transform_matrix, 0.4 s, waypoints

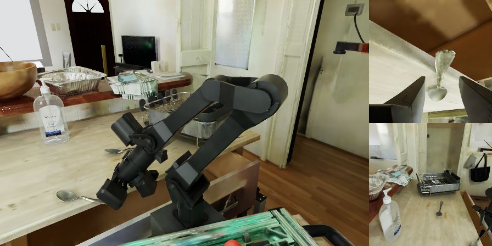R 192 131 36, 44 48 -76, -73 68 0, 32. Camera -337 258 451, 75 -54 -39, -58 -81 0
matrix: -0.519 -0.734 0.439 0.192 -0.557 0.680 0.477 0.131 -0.648 0.003 -0.762 0.036; gripper: 0.032

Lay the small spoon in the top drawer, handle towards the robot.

matrix: -0.524 -0.716 0.461 0.188 -0.546 0.698 0.463 0.132 -0.654 -0.009 -0.757 0.007
